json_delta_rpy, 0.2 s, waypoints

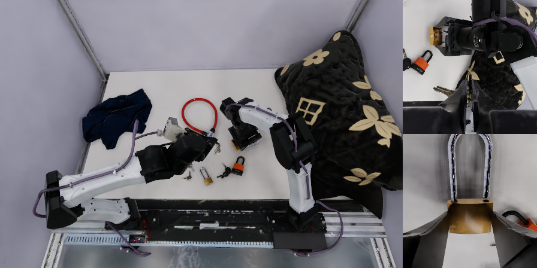R 327 -116 36, 10 -28 -95, -91 -42 3, 57. L 213 4 266, 79 -35 -50, 32 -46 83, 6. Camera -163 2 965, 50 5 -87, 2 -100 -4

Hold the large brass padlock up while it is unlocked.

{"right": {"position": {"x": 14.2, "y": -26.9, "z": -10.8}, "rotation": {"roll": -9.4, "pitch": -5.6, "yaw": 0.0}, "grip": 0.19}, "left": {"position": {"x": 1.0, "y": 1.9, "z": -1.0}, "rotation": {"roll": 0.3, "pitch": 0.0, "yaw": 0.4}, "grip": 0.00}}
